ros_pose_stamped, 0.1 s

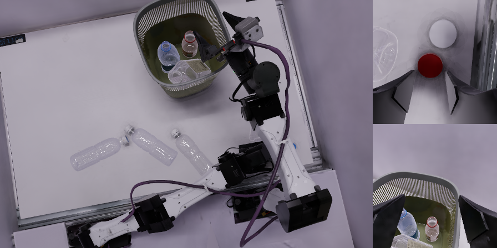R 514 -198 376, 91 39 13, 39 -92 -1, 84. L 149 -307 25, -1 -62 -78, -100 1 1, 50. Camera 226 -78 1030, 9 -1 -100, -20 -98 0
right_pose: {position: {x: 0.5136, y: -0.1981, z: 0.3755}, orientation: {x: -0.646, y: -0.127, z: -0.737, w: 0.153}}
right_gripper: {position: 0.0843}
left_pose: {position: {x: 0.1488, y: -0.3068, z: 0.0253}, orientation: {x: 0.667, y: -0.669, z: 0.228, w: 0.236}}
left_gripper: {position: 0.0501}

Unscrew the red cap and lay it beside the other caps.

right_pose: {position: {x: 0.4812, y: -0.2052, z: 0.3995}, orientation: {x: -0.632, y: -0.134, z: -0.746, w: 0.159}}
right_gripper: {position: 0.0849}
left_pose: {position: {x: 0.1474, y: -0.2760, z: 0.0632}, orientation: {x: 0.668, y: -0.669, z: 0.226, w: 0.235}}
left_gripper: {position: 0.0512}
